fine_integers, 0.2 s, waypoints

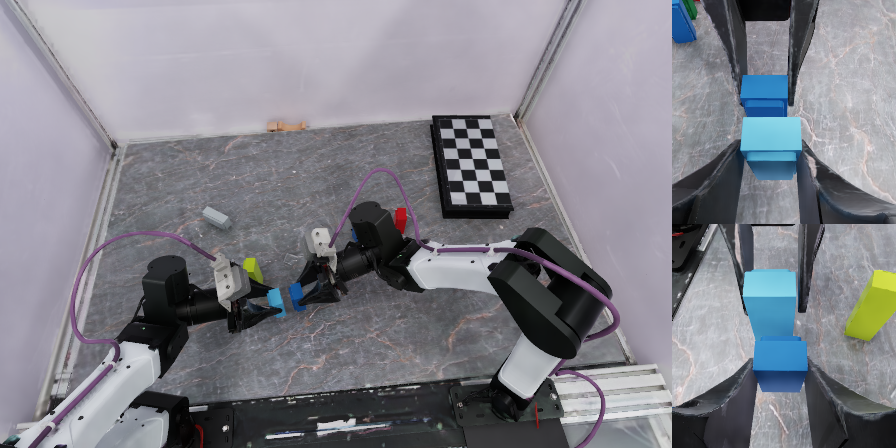R 210 64 114, -20 95 -24, 98 20 -1, 31. L 194 111 122, 20 -95 -23, -98 -21 0, 31. Camera -100 9 843, 53 -3 -85, -9 -100 -2
21036,6441,11407,-12228,-14870,-9375,3135,19404,11114,12226,15457,-12511,12241,3138

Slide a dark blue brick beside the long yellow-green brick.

20412,5729,11531,-12091,-14948,-9350,2042,19339,11338,12360,15469,-12517,12324,2101
